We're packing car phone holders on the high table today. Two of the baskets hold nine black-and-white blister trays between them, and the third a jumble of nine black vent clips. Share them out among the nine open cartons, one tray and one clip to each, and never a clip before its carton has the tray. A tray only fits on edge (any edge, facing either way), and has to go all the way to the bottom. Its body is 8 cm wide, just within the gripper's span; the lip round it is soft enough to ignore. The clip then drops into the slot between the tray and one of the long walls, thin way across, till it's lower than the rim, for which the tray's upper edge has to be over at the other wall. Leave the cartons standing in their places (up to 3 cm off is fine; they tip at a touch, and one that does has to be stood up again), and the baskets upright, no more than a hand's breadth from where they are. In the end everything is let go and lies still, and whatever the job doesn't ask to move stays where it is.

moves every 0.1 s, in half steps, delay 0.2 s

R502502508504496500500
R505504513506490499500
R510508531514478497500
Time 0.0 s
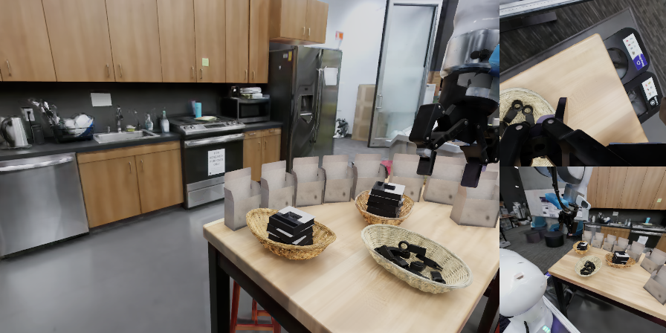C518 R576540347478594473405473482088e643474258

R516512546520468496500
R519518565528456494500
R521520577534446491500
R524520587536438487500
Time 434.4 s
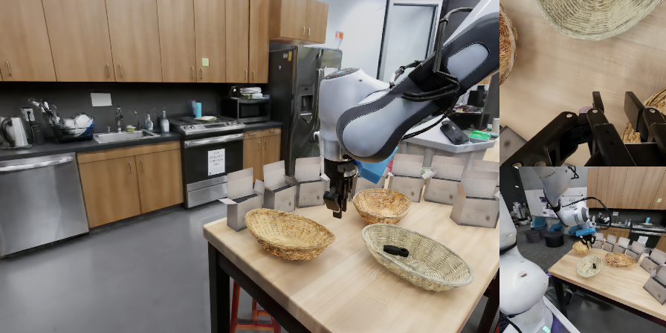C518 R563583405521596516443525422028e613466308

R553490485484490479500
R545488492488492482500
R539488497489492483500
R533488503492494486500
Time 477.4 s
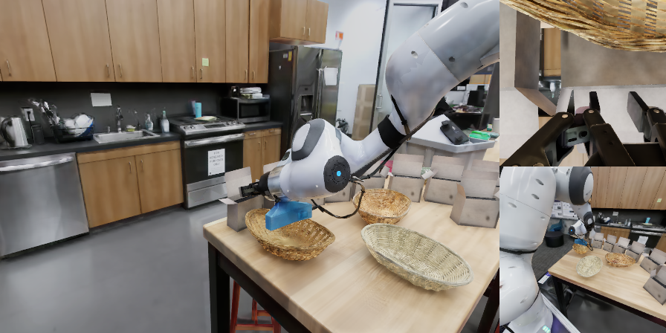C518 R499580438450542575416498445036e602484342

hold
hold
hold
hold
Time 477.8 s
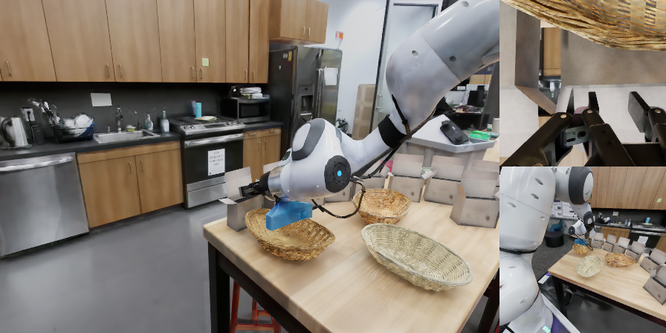C518 R499579437450542576416498446036e603482341

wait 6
R503494496
R507486492
R516464483
R526446472
R537420460500500500540
R546402450497500499540
R551388443497500499540e535432395
R556380439497500499540
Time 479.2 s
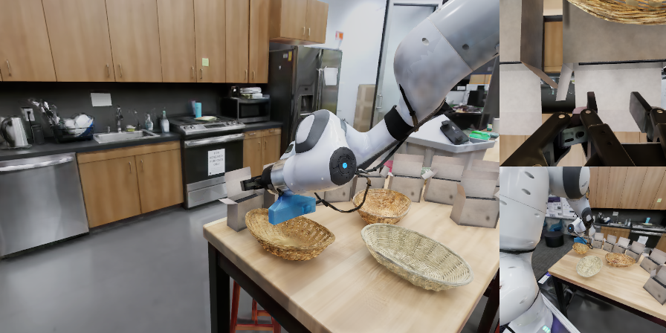C518 R501571434450542576416498445048e605478335

R553388442499500498531
R551402448499502498522
R543424457500502500513
R533444464
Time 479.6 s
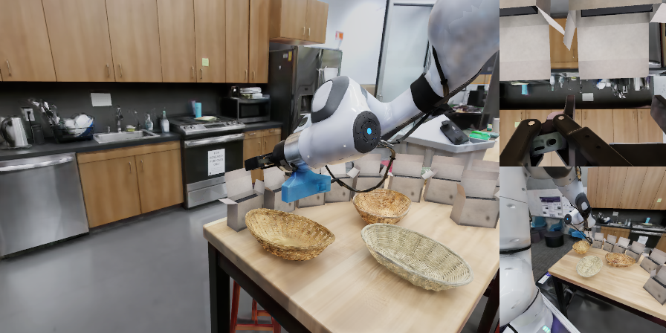C518 R508552427450542576416499445086e608470320

R523470476
R515488485
R509498491
R504502495
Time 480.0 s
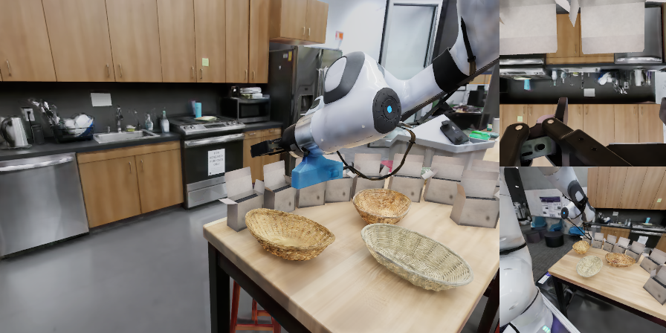C518 R511546424450541576416499446088e609467312

R503502496
hold
hold
hold
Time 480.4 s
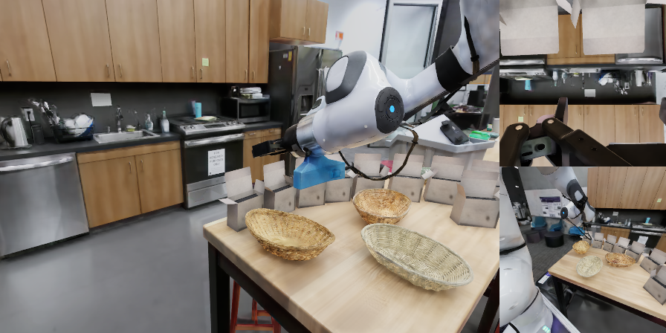C518 R512547423450542576416499446088e609467312

R499496498
R498496501
R498496501
hold
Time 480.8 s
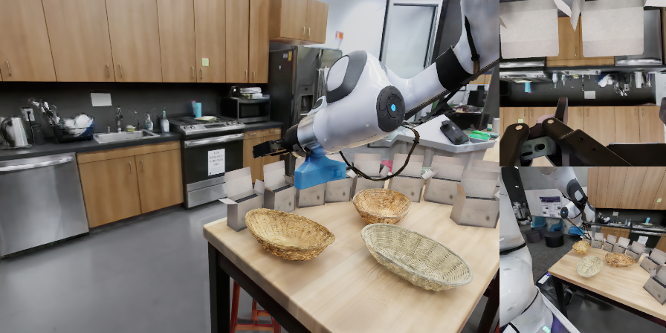C518 R512547423450542576416498446088e609467311

hold
hold
hold
hold
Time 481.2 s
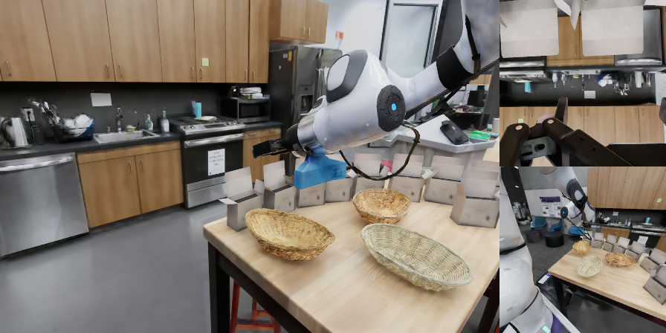C518 R512547423450542576416498446088e609467311

hold
hold
hold
hold
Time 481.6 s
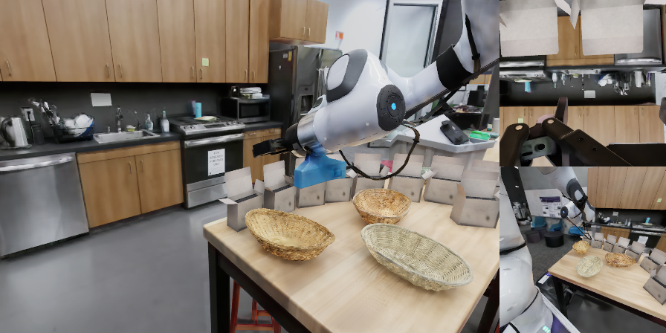C518 R512547423450542576416498446088e609467311

hold
hold
hold
hold
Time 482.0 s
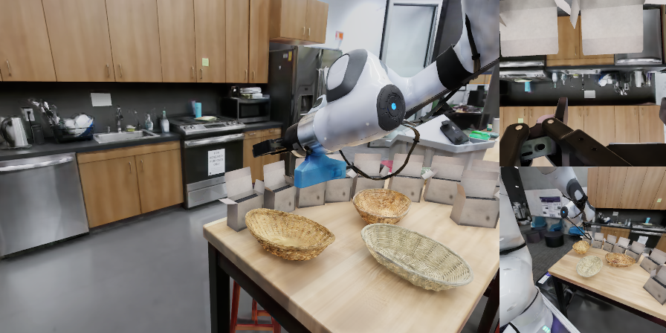C518 R512547423450542576416498446088e609467311

done
